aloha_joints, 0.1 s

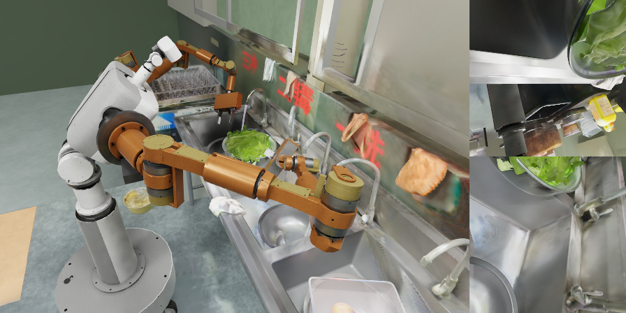R joints 42 23 -10 -113 88 20 -62, 480 -196 192, 33 78 -53, 69 18 70, 77. L joints -63 29 29 -95 -142 68 -61, 443 286 135, -39 -57 -72, 53 -78 33, 76. Camera -18 -994 836, 31 76 -56, 93 -38 0
[-1.094, 0.512, 0.514, -1.665, -2.474, 1.185, -1.069, 0.90, 0.736, 0.408, -0.167, -1.970, 1.537, 0.354, -1.081, 0.91]

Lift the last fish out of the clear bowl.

[-1.091, 0.548, 0.486, -1.634, -2.600, 1.165, -1.151, 0.89, 0.735, 0.403, -0.168, -1.971, 1.530, 0.348, -1.076, 0.90]
